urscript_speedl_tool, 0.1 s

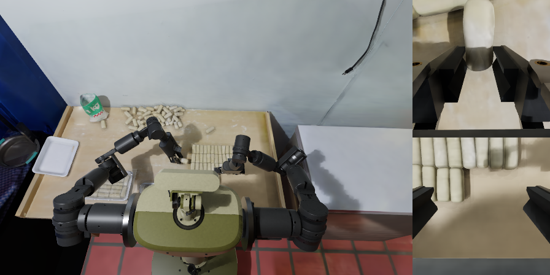R 141 1098 487, -2 97 25, 100 2 1, 78. L -129 1167 601, 30 95 -8, -26 0 -97, 25. Camera 1218, 2 84 54, 100 -2 0

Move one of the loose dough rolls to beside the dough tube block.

speedl(in_tool([0.000, 0.000, 0.000, 0.00, 0.00, 0.00]), a=5) # right
rq_move(0) # right
speedl(in_tool([-0.028, 0.001, 0.061, 0.00, -0.04, -0.02]), a=5) # left
rq_move(172) # left
